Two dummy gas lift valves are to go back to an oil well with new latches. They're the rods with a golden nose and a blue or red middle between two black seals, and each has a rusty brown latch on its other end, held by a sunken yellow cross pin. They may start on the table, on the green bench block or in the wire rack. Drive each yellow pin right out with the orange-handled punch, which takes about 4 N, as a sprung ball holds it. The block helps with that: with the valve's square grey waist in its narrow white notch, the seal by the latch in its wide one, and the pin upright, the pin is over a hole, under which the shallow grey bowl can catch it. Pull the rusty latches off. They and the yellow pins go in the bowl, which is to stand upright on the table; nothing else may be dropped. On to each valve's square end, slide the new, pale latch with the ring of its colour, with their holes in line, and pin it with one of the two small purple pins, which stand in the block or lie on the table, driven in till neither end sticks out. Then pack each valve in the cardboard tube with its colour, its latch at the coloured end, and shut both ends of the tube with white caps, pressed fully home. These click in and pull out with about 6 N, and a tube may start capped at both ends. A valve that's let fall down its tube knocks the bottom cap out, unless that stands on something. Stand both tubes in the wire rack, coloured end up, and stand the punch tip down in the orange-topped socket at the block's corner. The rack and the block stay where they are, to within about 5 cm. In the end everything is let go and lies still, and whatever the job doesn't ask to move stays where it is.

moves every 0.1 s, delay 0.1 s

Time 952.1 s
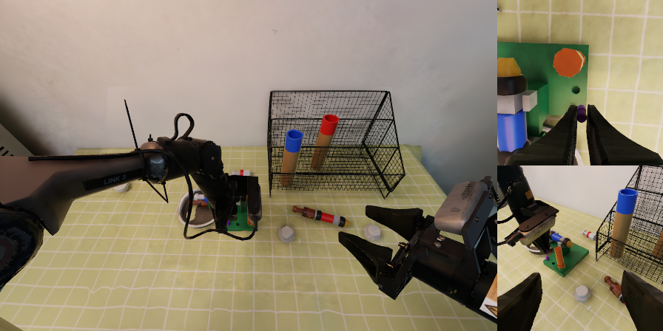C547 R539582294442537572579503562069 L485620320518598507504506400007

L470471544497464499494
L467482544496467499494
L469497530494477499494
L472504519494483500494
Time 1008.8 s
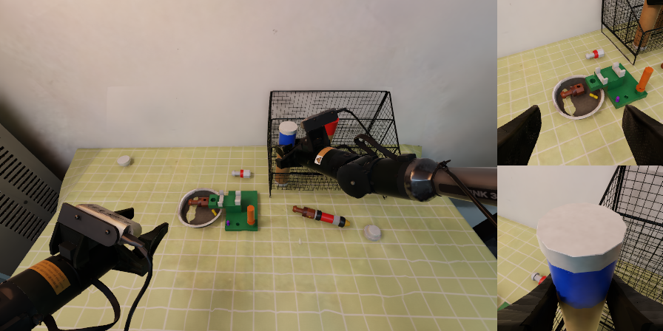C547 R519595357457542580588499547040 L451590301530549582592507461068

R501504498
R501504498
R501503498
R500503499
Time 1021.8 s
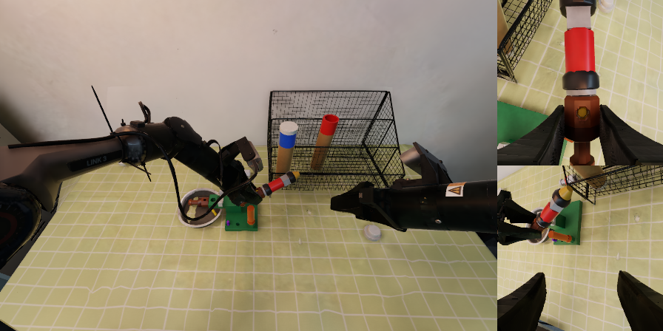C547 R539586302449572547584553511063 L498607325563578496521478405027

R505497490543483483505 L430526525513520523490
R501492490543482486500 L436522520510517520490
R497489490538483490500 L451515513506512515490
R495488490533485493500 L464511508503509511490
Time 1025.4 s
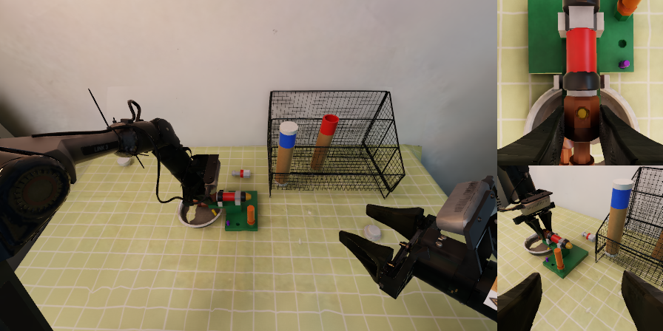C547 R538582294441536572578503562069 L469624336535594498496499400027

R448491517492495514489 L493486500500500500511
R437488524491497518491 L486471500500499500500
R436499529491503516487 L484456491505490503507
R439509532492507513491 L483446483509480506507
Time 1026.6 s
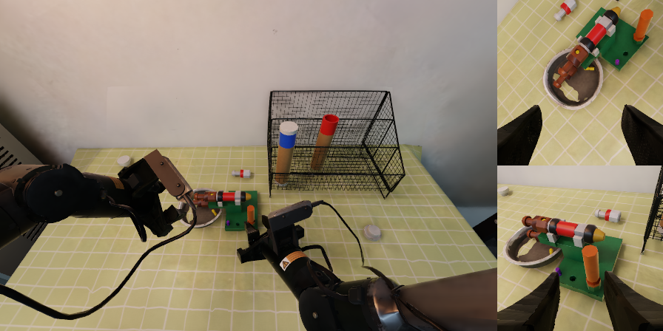C547 R499616313461545581592509539038 L456594313525581553568525431068

R504511502505507494500 L487487473521478473500
R502501502503504498500 L491490478518482473500
R501497502 L493492485515488479500
R500496502 L496492490512492483500
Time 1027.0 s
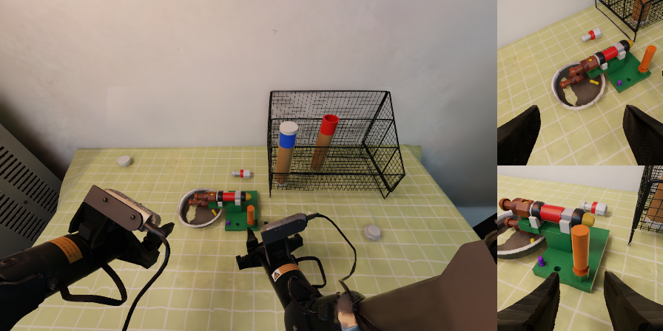C547 R500621313470543585594500533038 L452592303529560575588514455070

R500497502 L498493496508496490500
R500497502 L500493499505498495500
R500497502 L500493501504500498500
R500498501 L500493501504500500500
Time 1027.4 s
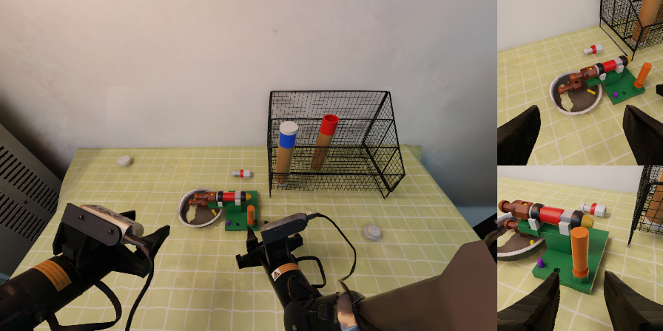C547 R500621313470543585594501533038 L451591301531552580592505461070

L500494501503500500500
L500494501503500500500
L500495501
L500496501
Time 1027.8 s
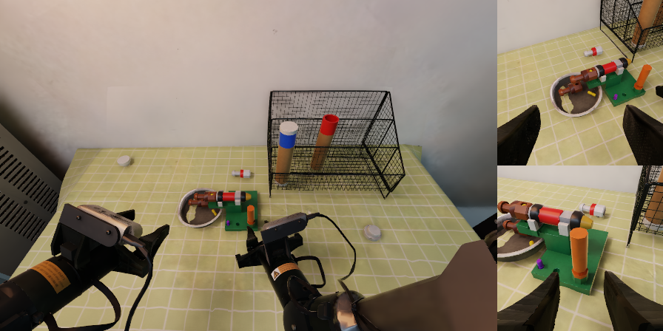C547 R500621313471543585595500532038 L451591301531550581592506461070

L500498501
hold
hold
hold
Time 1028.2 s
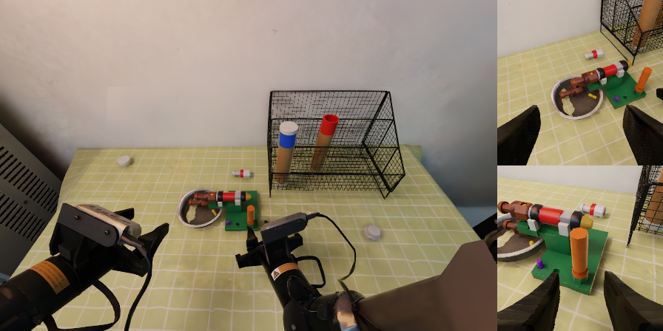C547 R500621313471543585595500532038 L451590301531549581592506461070

hold
R496503511501498500500
R492507522502496501500
R489511528501495501500
R487515527500496500500
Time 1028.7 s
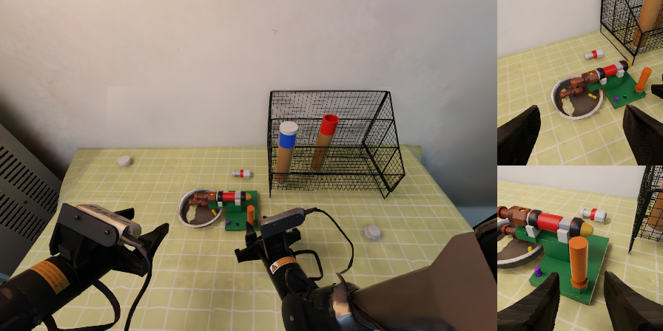C547 R499621318469541586594500534038 L451590301531549581592506461070

R489515520499497499500
R491515513498497499500
R494512506498498499486
R496510501498498499486
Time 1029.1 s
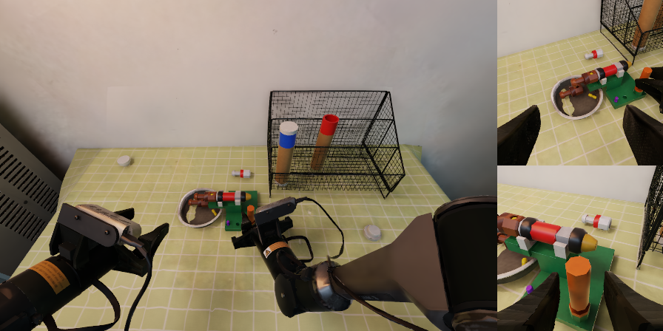C547 R496623325467539586594500535034 L451590301531549581592506461070

R498508499498499499493
R499508499
R499508499
R499508498
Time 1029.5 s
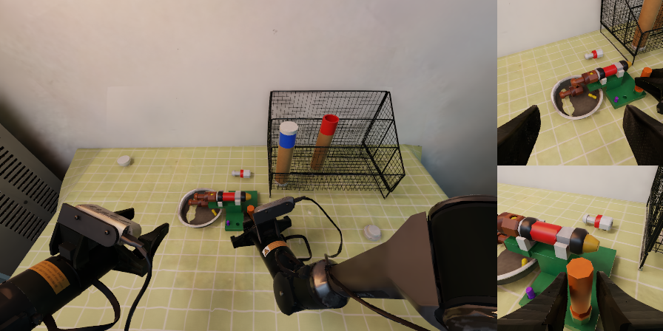C547 R496624325467539586593500536024 L451590301531549581592506461070

R499506498498499500476
R499504499498499500476
R500503500499499500483
R500502499499499500483
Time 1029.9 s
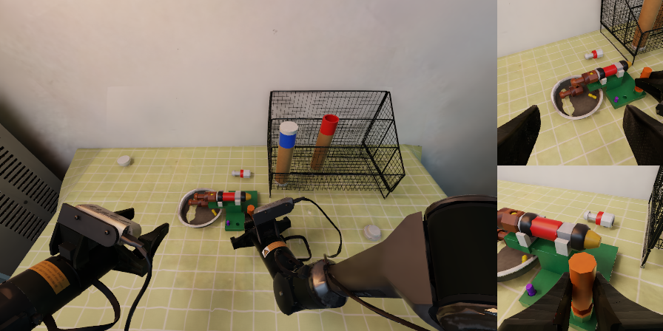C547 R496625325467540585593500536017 L451590301531549581592506461070

R500502499499500500483
R500502499
R500502499
R500502499
R500502499
R500502499
R500502499
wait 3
R500487499
R500474499
R501466500
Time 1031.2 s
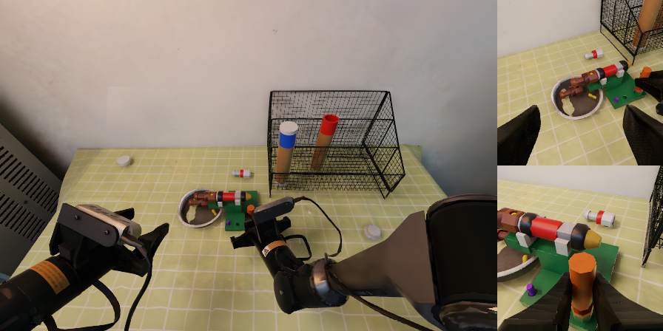C547 R496625325467542584593501536017 L451590301531549581592506461070

R500460500
R488457506503497504490
R477456511504494506490
R458448517504486509490
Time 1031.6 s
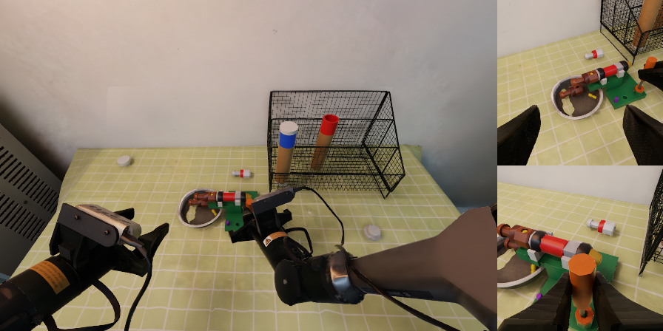C547 R494616325464544582592503539018 L451590301531549581592506461070

R446439521505480510490
R444450525506476504490
R447464527506474498490
R464483526506481494490
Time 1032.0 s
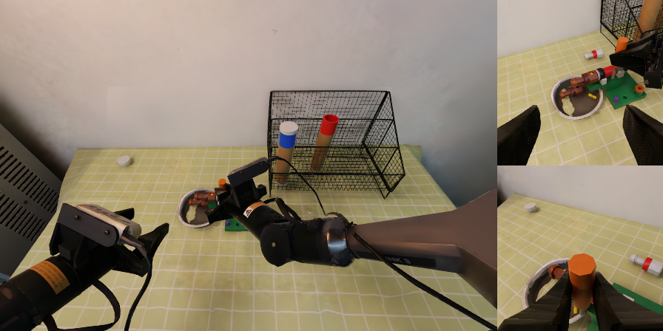C547 R476604331443541572581509559018 L451590301531549581592506461070

R478498523505487493490
R490498516505494496490
R495492510505497499490
R498487507505500502490
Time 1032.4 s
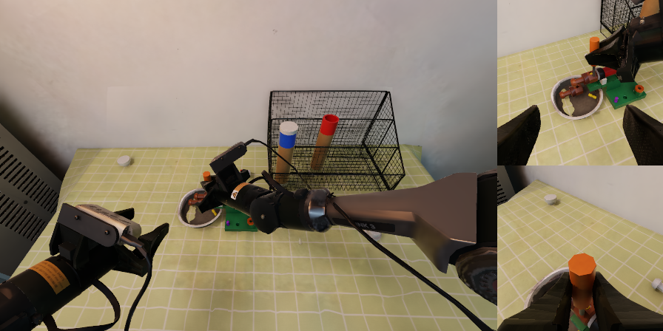C547 R469606336436545562571502571018 L451590301531549581592506461070

R500487508504501502490
R500487508504501503490
R501487508504501503490
R501488507504501502490
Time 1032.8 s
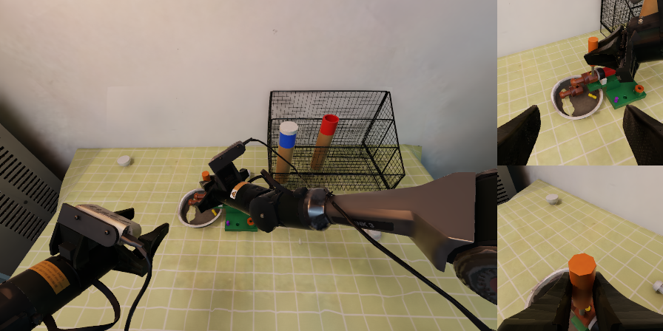C547 R469606336436545562570502571018 L451590301531549581592506461070

R501489506504502502490
R501490505503501502490
R499493501
R499496500
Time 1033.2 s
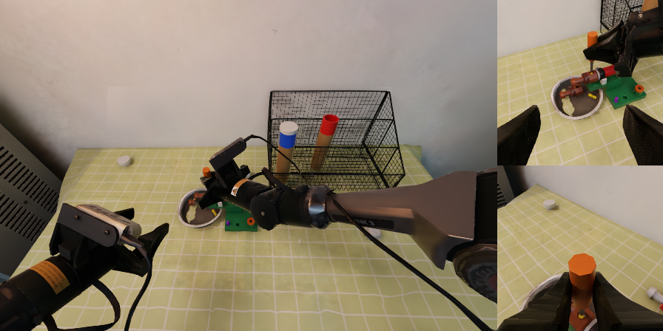C547 R469604338436543564570500571018 L451590301531549581592506461070

R499497498
R499497498
R499498499
R499498499
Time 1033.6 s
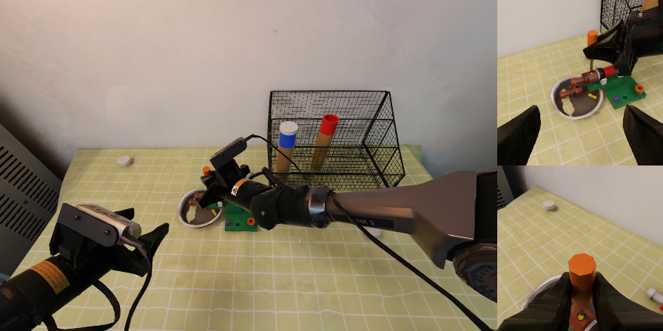C547 R469604338436542564571501571018 L451590301531549581592506461070

R499498499
R499499499
hold
hold
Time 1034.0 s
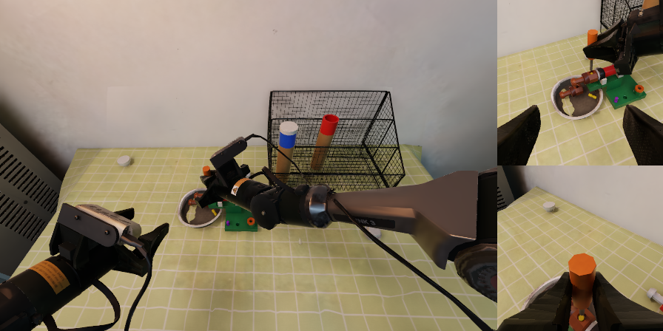C547 R469603338436542564571501571018 L451590301531549581592506461070

hold
R500503500499500499490
R500505500498500497490
R500505500
R500506499
R501507499
R501507499
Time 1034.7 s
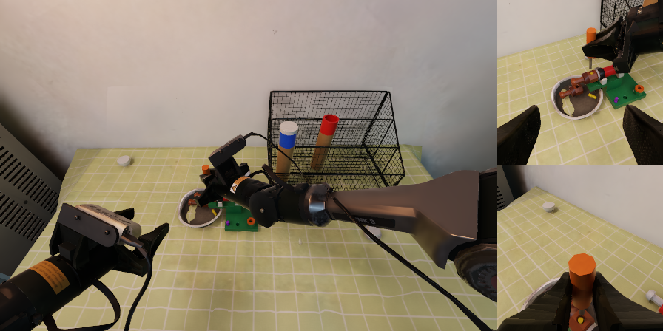C547 R469603339436543564571500571018 L451590301531549581592506461070

R501507499
R501507498
R500506499
R500505499
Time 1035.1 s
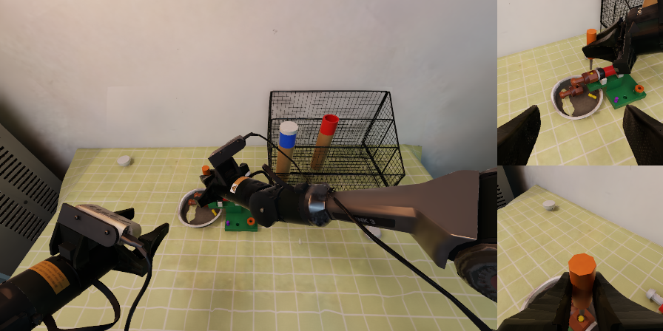C547 R469603339436543564571500571018 L451590301531549581592506461070

R500504500
R500503500
R500502500
hold
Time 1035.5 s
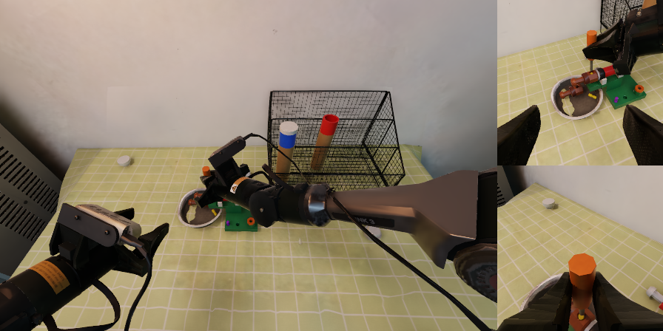C547 R469604338436544563571500571018 L451590301531549581592506461070

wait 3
R500503500
R500506500
R500507500
R500507500
R500507500
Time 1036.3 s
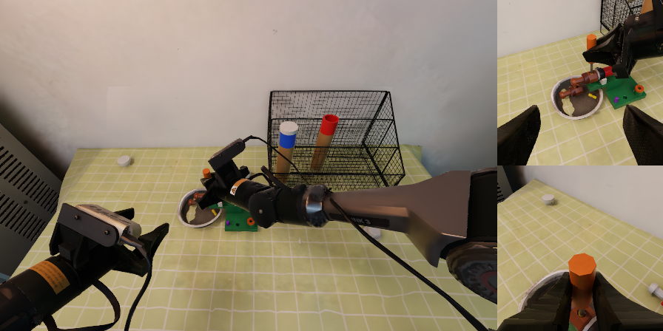C547 R469606338437545563571501571018 L451590301531549581592506461070

R501510500
R501513500
R502517499
R502516499
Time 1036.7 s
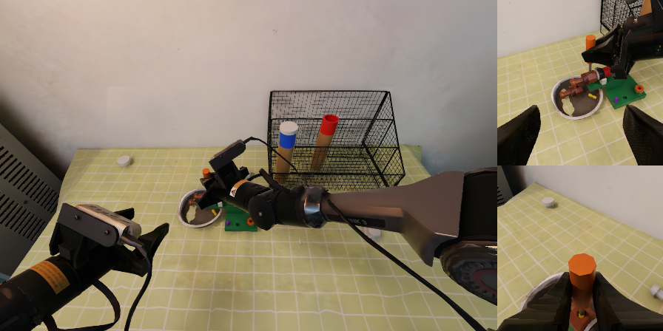C547 R468606339436543564571501570018 L451590301531549581592506461070

R502516498
R502516498
R502516497
R502516497
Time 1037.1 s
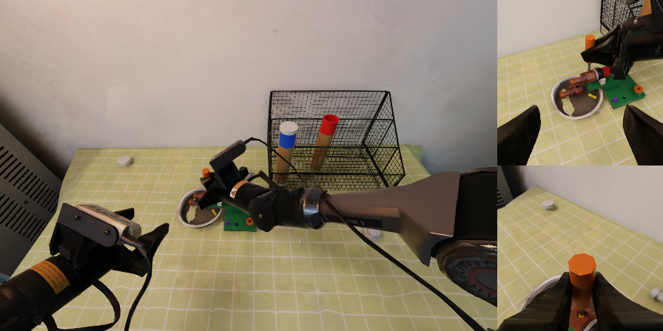C547 R468606339436542564571501570018 L451590301531549581592506461070

R502516497
R503515498
R503514497
R502507497
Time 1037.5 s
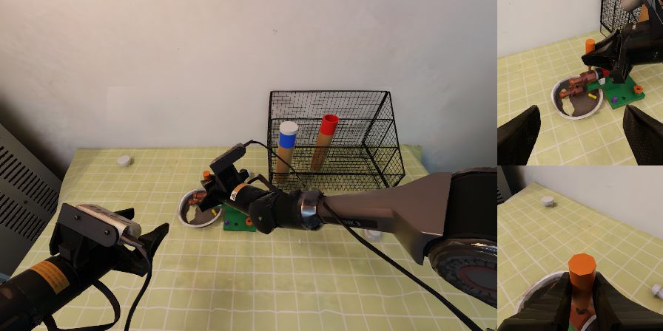C547 R469610339436544564571500571018 L451590301531549581592506461070

R500493500
R500491501
R500492501
R500492501
R500493501
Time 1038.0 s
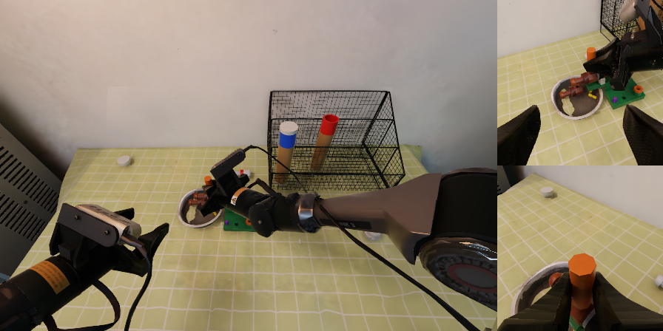C547 R469612338437545563571501571018 L451590301531549581592506461070

R500494501
R500495501
R500496501
R500497502
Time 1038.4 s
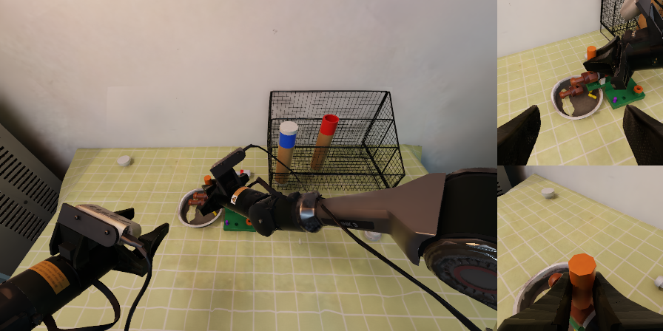C547 R469611338437545563570501571018 L451590301531549581592506461070

R500498501
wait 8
R500488501
R500477500
R499472500
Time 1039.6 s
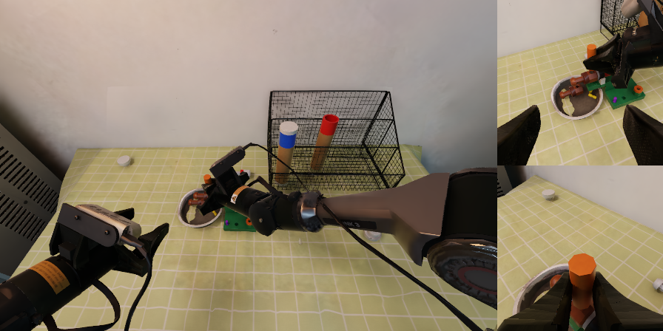C547 R469609338436545563570500571018 L451590301531549581592506461070

R499472499
R498483498
R497493498
R497500498
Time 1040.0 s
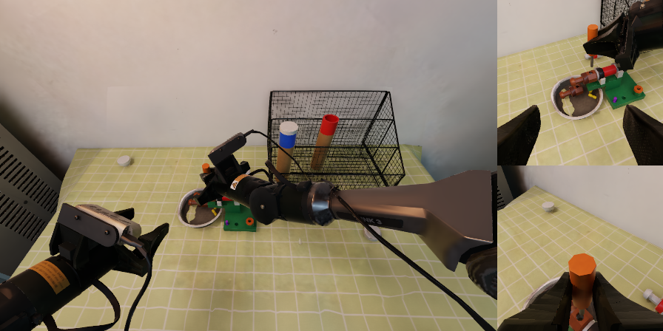C547 R469601338437544564571500570018 L451590301531549581592506461070

R497501498
R496501498
R496501498
R497501498
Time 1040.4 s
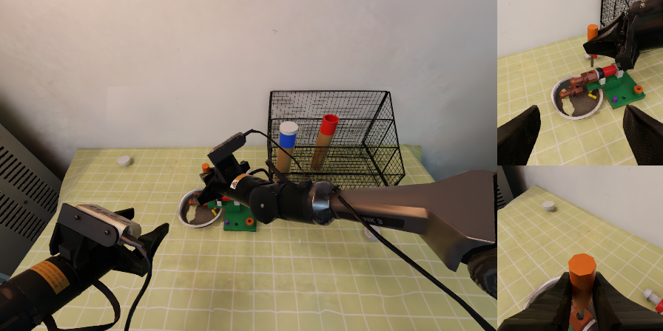C547 R469601338437544564571500571018 L451590301531549581592506461070

R498501498
R499502499
hold
hold
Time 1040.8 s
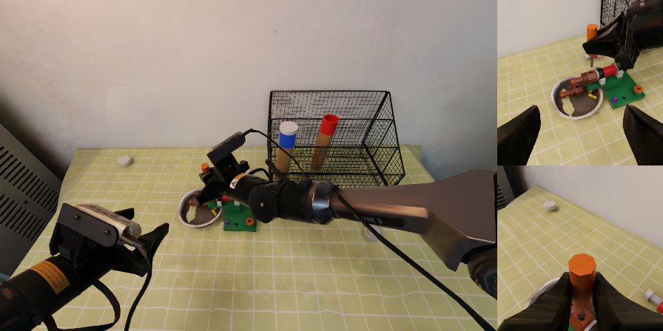C547 R469601338437544563571500571018 L451590301531549581592506461070

R509497500506498500490
R519494501512497499490
R530497484516490498490
R536499468518484497490
R538513459509482498490
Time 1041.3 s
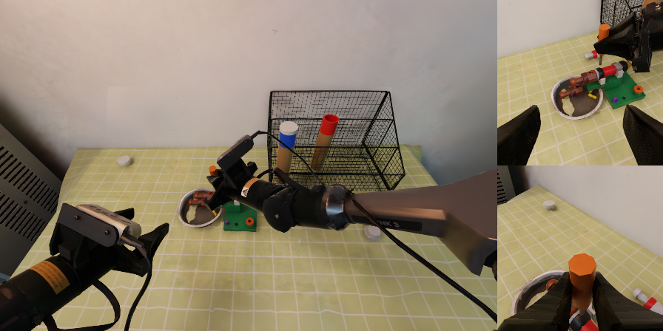C547 R475601335434540564566491575018 L451590301531549581592506461070

R537527458500483499490
R535534473492489501490
R532535485488495502490
R524525495489499503490
